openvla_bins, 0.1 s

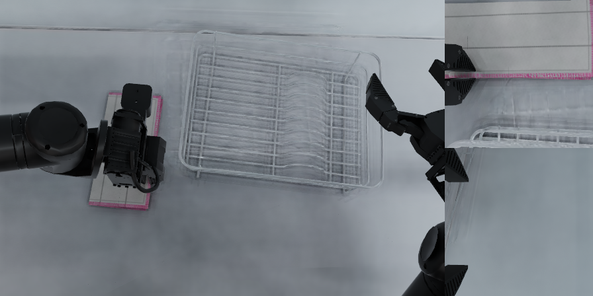R 292 -138 684, -27 -81 53, 96 -23 14, 108. L -150 58 833, -9 31 95, 99 9 6, 9. Camera 847, 9 -31 -95

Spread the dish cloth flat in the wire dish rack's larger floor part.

128 128 128 128 128 128 255 125 126 120 128 138 125 0
